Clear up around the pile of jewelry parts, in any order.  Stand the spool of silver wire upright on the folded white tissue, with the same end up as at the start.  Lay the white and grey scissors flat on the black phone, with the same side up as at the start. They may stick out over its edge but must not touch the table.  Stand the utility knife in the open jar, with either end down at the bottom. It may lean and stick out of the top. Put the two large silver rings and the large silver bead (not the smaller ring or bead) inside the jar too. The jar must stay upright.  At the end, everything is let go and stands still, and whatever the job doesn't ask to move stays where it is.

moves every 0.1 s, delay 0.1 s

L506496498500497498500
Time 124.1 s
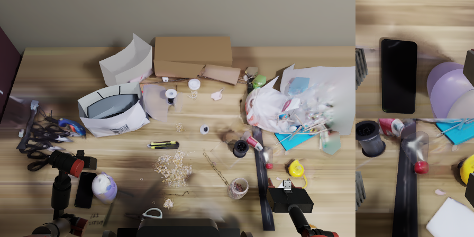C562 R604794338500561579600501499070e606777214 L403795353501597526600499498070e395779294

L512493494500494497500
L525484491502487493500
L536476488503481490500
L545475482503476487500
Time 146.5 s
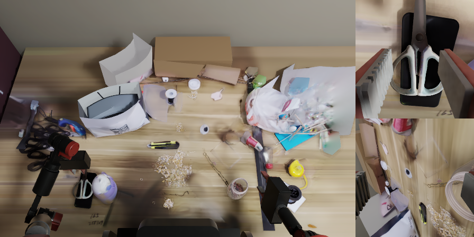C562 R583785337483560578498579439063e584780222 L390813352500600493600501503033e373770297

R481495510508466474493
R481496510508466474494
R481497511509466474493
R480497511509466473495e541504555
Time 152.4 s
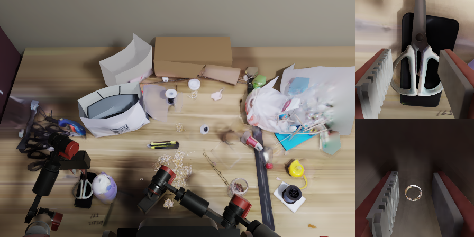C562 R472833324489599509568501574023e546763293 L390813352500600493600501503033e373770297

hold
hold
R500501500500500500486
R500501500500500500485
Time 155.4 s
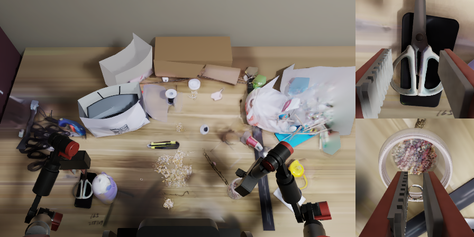C562 R568799335490599507562500578010e614774301 L390813352500600493600501503033e373770297

hold
hold
R499507500
R498513501
R497524501
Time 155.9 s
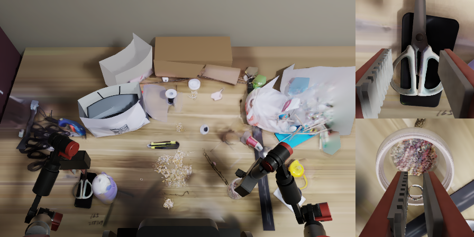C562 R567801335490599508562500578010e615775300 L390813352500600493600501503033e373770297

R496532502
R497534502
R497535502
R498526502
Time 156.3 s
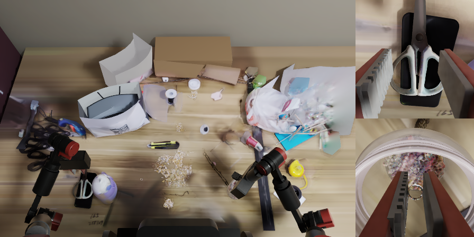C562 R566814337490599508562500578010e617778294 L390813352500600493600501503033e373770297

R499518500
R499509500500499500506
R500502500500499500506
hold
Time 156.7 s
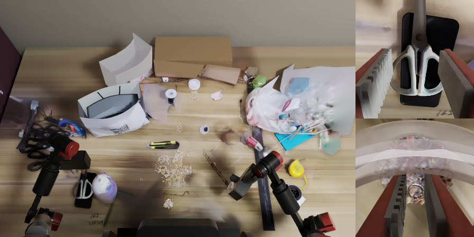C562 R565821337490599507562500579014e618780290 L390813352500600493600501503033e373770297

hold
hold
hold
hold
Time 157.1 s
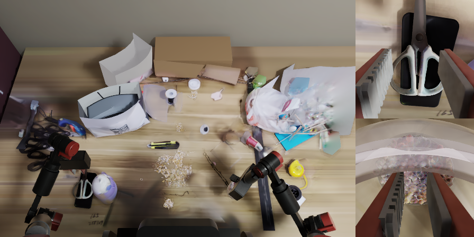C562 R565821337490599507562500579015e618780290 L390813352500600493600501503033e373770297

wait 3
R500493499
R501486499
R503469498
R504454497
R503456497
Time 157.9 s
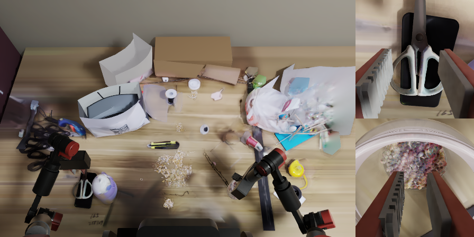C562 R567811336490599507562500579015e617778294 L390813352500600493600501503033e373770297

R500460498
R487478501501500501500
R475493504502500502500
R459506505502500503500
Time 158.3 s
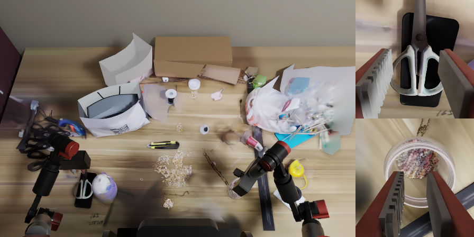C562 R564798336489599508562500579015e611774303 L390813352500600493600501503033e373770297

R448513507503500504500
R443515507503499504500
R440516508503499504500
R439516508503499504505
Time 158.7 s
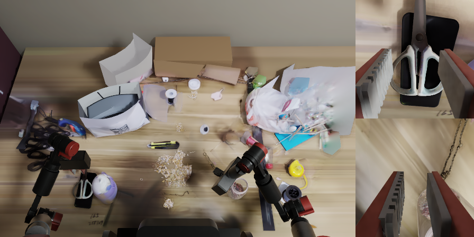C562 R542803339484598512561500579015e599776303 L390813352500600493600501503033e373770297

R440516508503500504505
R439516507503500504509
R440516507503499504507
R441515508503499504509
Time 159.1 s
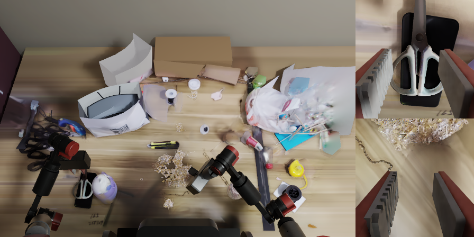C562 R516811342478596516561501579025e584776302 L390813352500600493600501503033e373770297

R440515507503500505506e462496491
R439515507503500505506e461494490
R439516506503499504500
R441517507503500504500
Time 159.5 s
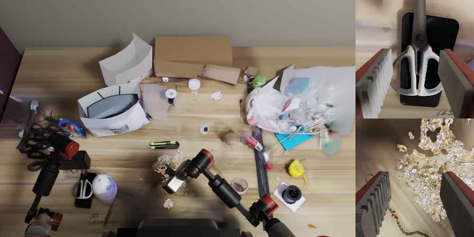C562 R490818346472594520561501579035e568773299 L390813352500600493600501503033e373770297

R440516508503500504500
R444513507503499504500
R449511506503499503500
R465507505503500502500
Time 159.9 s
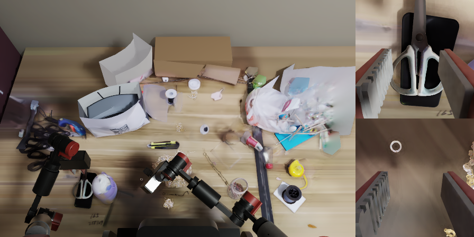C562 R466825349466591524561501579036e553766298 L390813352500600493600501503033e373770297

R478504502
R490502501
R497500501
hold
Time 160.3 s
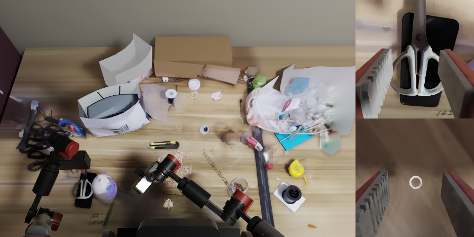C562 R458827350466590526561500580036e546760297 L390813352500600493600501503033e373770297

hold
hold
R498504501
R497508503
R498509502500500501485
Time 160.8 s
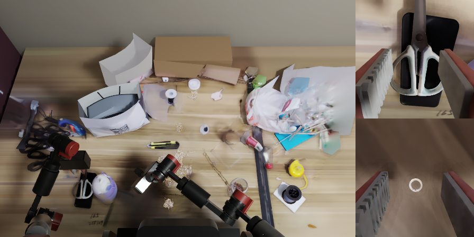C562 R457828350466590526561500579036e545759297 L390813352500600493600501503033e373770297

R499510500500500501485
R500507500500500500492
R500502500
hold
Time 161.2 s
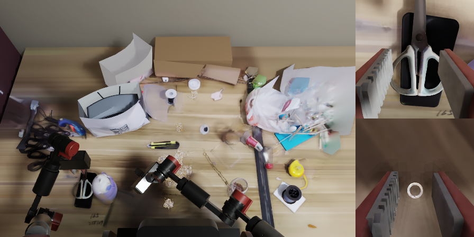C562 R457831351465590526561500579023e545759297 L390813352500600493600501503033e373770297

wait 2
R500501500
R500502500
R500503500
R500503500
R500503500
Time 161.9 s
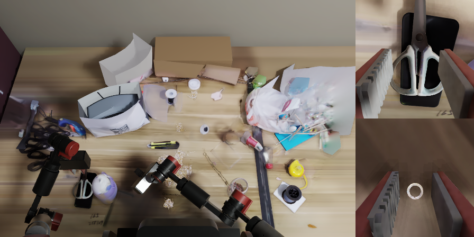C562 R457832351465590527561500579022e545759297 L390813352500600493600501503033e373770297

R500503500
R500500500
R500500500
hold
R501500500
R501499500
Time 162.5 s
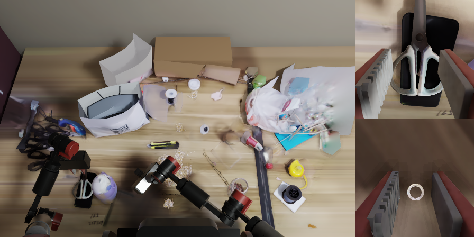C562 R457832351465590527561500579022e545759297 L390813352500600493600501503033e373770297

hold
hold
hold
R500497501
R498494501
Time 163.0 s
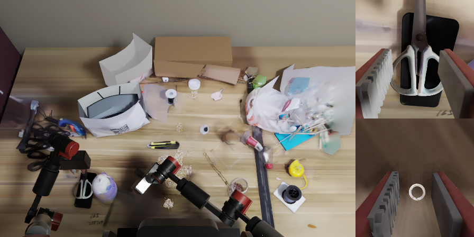C562 R457832351465590527561500580022e545759297 L390813352500600493600501503033e373770297

R498495501
R500498501
hold
hold
